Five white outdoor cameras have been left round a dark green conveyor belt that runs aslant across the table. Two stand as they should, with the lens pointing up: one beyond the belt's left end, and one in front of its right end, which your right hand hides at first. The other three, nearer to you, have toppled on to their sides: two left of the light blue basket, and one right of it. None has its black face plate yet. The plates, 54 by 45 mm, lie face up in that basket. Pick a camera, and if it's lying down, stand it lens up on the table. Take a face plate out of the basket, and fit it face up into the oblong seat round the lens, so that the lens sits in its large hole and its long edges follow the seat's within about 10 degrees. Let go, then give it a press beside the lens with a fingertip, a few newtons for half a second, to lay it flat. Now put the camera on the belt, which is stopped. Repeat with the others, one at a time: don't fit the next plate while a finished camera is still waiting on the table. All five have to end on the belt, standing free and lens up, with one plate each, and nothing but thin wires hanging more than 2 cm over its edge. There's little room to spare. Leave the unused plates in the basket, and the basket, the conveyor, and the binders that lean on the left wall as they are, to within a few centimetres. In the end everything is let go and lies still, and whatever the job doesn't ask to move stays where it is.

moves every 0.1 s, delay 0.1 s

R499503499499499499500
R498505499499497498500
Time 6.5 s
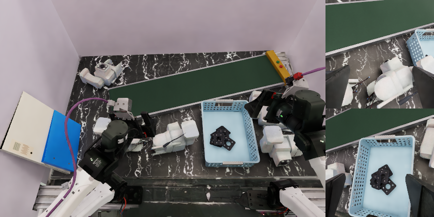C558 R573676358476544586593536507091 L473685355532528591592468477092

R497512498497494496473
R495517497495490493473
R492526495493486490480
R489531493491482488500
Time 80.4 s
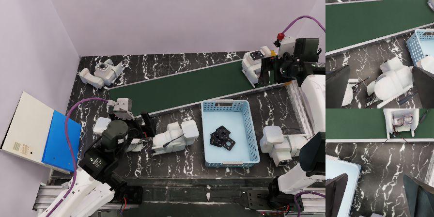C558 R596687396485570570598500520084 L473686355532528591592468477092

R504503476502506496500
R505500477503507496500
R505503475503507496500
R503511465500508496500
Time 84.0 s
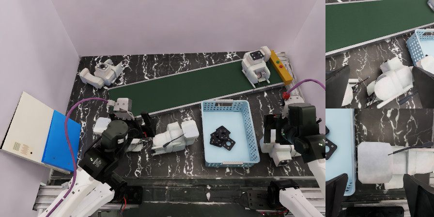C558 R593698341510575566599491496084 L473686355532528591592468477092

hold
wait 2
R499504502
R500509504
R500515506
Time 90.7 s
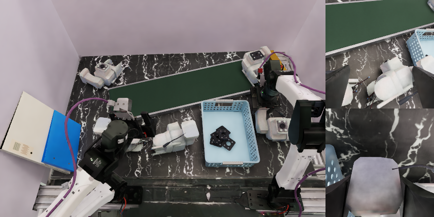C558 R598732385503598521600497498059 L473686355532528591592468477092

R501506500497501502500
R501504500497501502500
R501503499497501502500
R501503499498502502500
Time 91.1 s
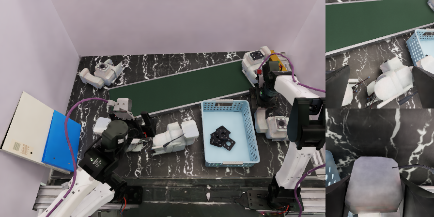C558 R598735386503598520600497498059 L473686355532528591592468477092

R501505500498502502500
R501503500498502502500
R500501499498502502500
R500499499498502502500
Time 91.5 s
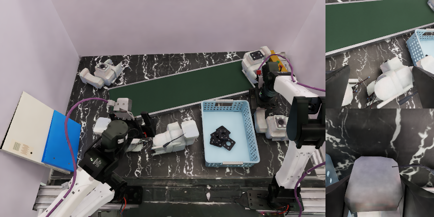C558 R598737386503598520600498498059 L473686355532528591592468477092

R500497498
R500497498
R500497498
R500497498
R500497498
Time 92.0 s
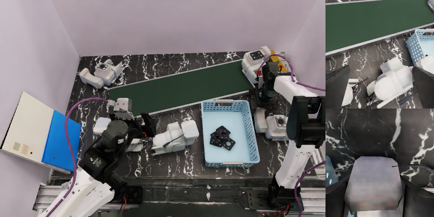C558 R598738386502598519600498498059 L473686355532528591592468477092

R499497498
R499497498
R499498498
R499499498
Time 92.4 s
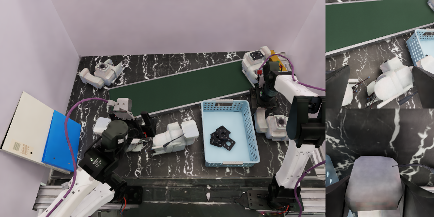C558 R598737386501598518600499497059 L473686355532528591592468477092

hold
hold
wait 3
R500500499500500500526
R499499499500500500526
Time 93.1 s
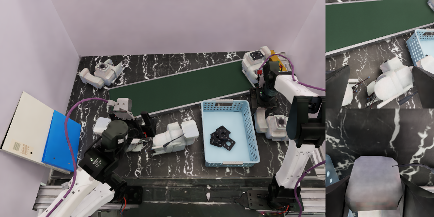C558 R598737386501598518600499496061 L473686355532528591592468477092

R500499500500499500521
R500499502
R500499503
R501499503
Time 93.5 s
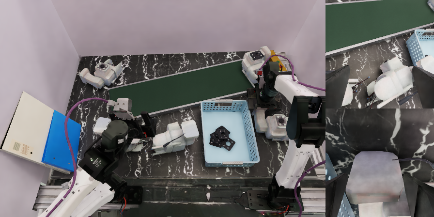C558 R598737385501599517600500496084 L473686355532528591592468477092

R501499503
R500496503
R500493502
R500483502
R500475501
R500460499
R499448497
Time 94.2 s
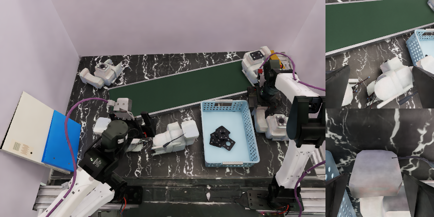C558 R598734386501599517600500496084 L473686355532528591592468477092

R495439492502499500500
R490435487
R480446477502499500500
R471459472501500499500
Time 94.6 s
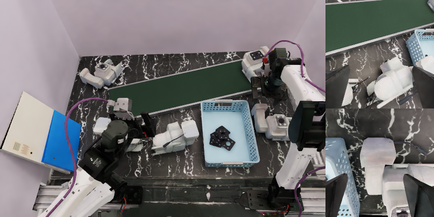C558 R598717387501598522600500496084 L473686355532528591592468477092

R462483467502500499500
R460501466502501499500
R467514468501502499500
R471519478505504498500
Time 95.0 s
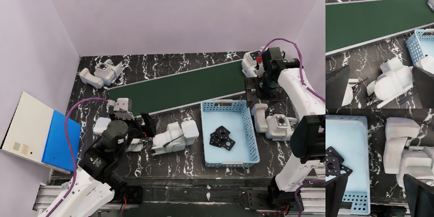C558 R586709377499597524600501500084 L473686355532528591592468477092

R472520486508504498500
R469522487510504497500
R477515494509504498500
R477514495510505498471
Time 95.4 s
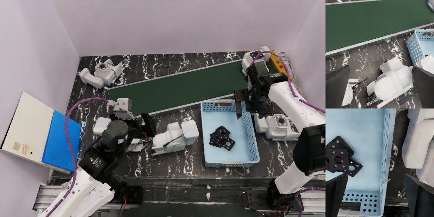C558 R575716369499597525600501501084 L473686355532528591592468477092

R476513494511505498471
R471516488511505498478
R477512491509504498500
R479511495509505499500
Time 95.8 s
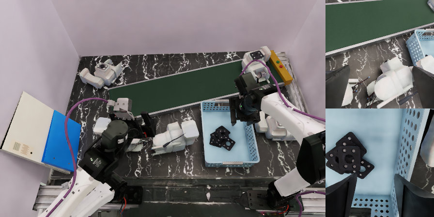C558 R566720363499595530600500502056 L473686355532528591592468477092

R484511498509506498500
R486512496508506498500
R485511494507504498500
R490507499507504498500
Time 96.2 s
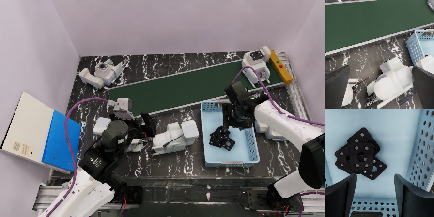C558 R560723360500594534600500501056 L473686355532528591592468477092

R495506501507504498500
R497506501506504498500
R497508500506504498500
R496508500505503498500
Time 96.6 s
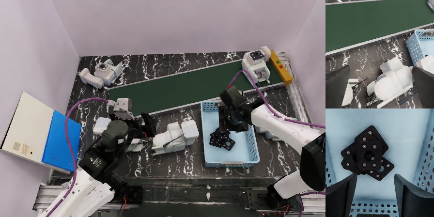C558 R557724359500593537600500500056 L473686355532528591592468477092

R497508500505503498500
R499508502505503498500
R501510502504503498500
R503508503504503498500
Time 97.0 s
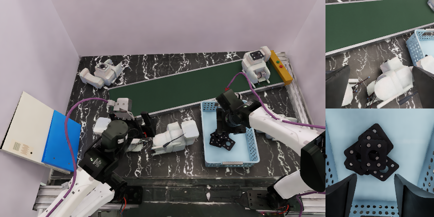C558 R555726358500593538600500499056 L473686355532528591592468477092

R503506504504503498500
R503505504504502498500
R503505503504502497500
R504505502503502497500
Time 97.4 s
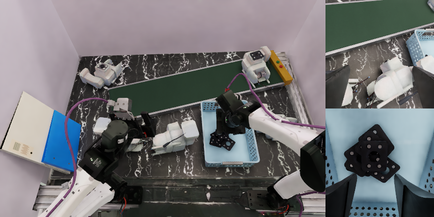C558 R554726358500592538600501499056 L473686355532528591592468477092

R504505502503502497500
R503504502502502498500
R502502503
R501500502
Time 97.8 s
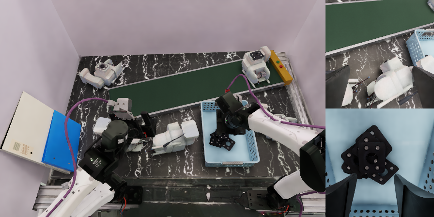C558 R555728358502592540600499497056 L473686355532528591592468477092

hold
hold
hold
hold
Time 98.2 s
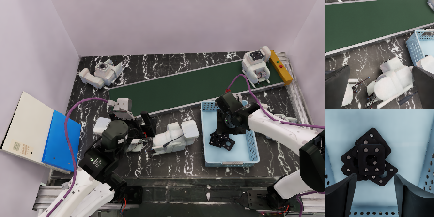C558 R555728359503591541600499496056 L473686355532528591592468477092

R499502503
R498504507500500502500
R496509510
R496513512500500503500
R496516510499500503500
R497514507
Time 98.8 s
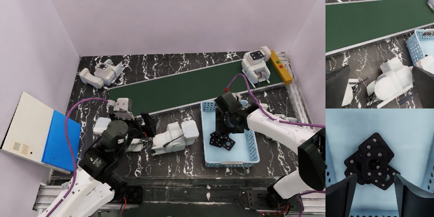C558 R554729361502590543600500496056 L473686355532528591592468477092

R498512504
R498512503
R499514501498499502500
R499516500497499501500
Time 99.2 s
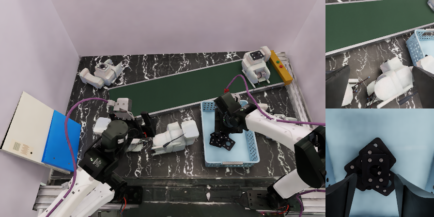C558 R554731362501590544600501496056 L473686355532528591592468477092

R499514500497499501500
R499512501497499501500
R499509500498499502500
R499508500
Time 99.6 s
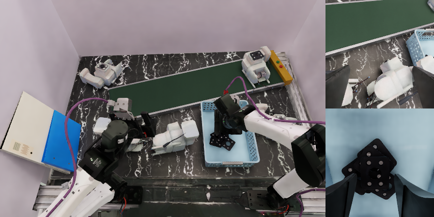C558 R554734362501590543600501496056 L473686355532528591592468477092

R499507499497499501500
R499505500497499501500
R499504500497499501500
R499504501497499502500
R499504501
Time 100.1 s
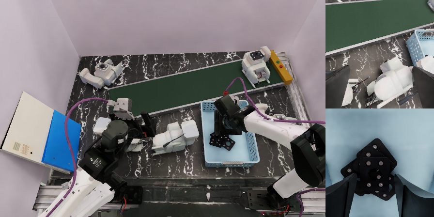C558 R554735361501590543600501496056 L473686355532528591592468477092

R499502501
R498499502
R498498502
R498498502
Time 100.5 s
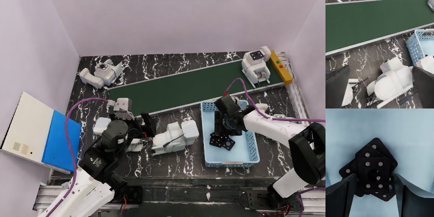C558 R554736361500592540600502496056 L473686355532528591592468477092

R499498503
R499498503
R499498502
R500498502
R500498502
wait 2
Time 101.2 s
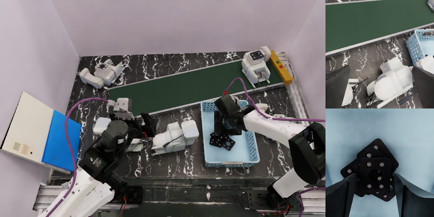C558 R553736362499591541600503497056 L473686355532528591592468477092

hold
hold
hold
R501500499500501499481
R501501499500501499481
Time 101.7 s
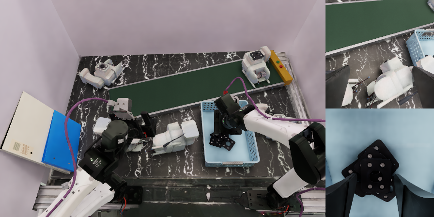C558 R553735362499591541600503497054 L473686355532528591592468477092

R501501499500501499485
R501501499500500499493
R501501499500500499493
R501501499500500499493
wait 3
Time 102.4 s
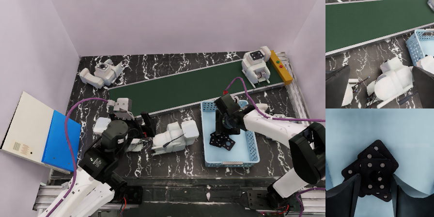C558 R554735362499591541600502497044 L473686355532528591592468477092

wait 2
R500498500
R499495500
R499488502
R499481504
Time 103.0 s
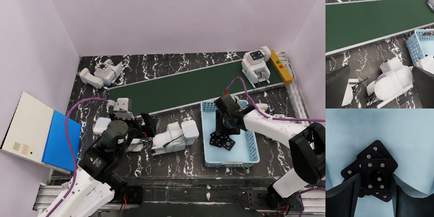C558 R554735362500591541600502496044 L473686355532528591592468477092

R504472504501500500490
R511467501
R524463496501500499504
R536458493503500500500
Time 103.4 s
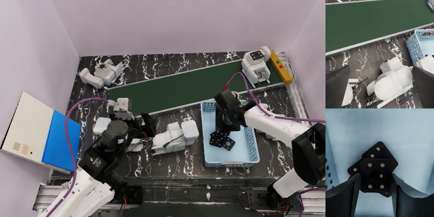C558 R553730364500591542600502497044 L473686355532528591592468477092

R542459491504499500500
R543464488504498501490
R540473485502496501490
R539482482500495500504
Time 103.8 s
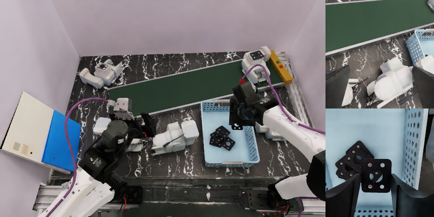C558 R565718364502588548600502493044 L473686355532528591592468477092

R540487479499494500500
R539490479499494500500
R539490479500494501490
R538491481501494502490
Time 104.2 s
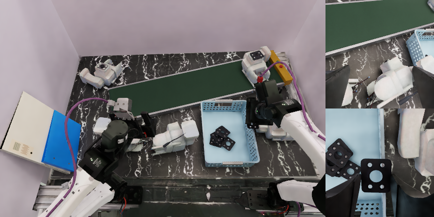C558 R580710362503586551600501492044 L473686355532528591592468477092

R536492481501493502504
R536494482501492502500
R532496483501491502500
R527499485501491502490
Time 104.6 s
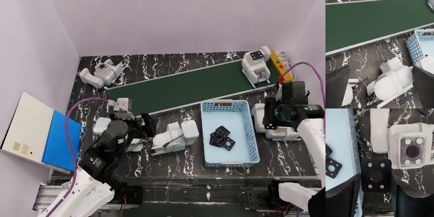C558 R595706358505584554600500490044 L473686355532528591592468477092

R515501488501491503490
R509502490501491503504
R506501491501491504500
R506501492502493504500
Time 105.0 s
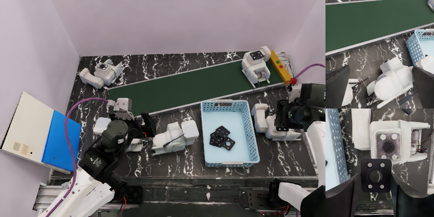C558 R604705355505583555600500492044 L473686355532528591592468477092

R505501493502494504490
R502500494502494503490
R498501495502494504504
R498501495502494504500
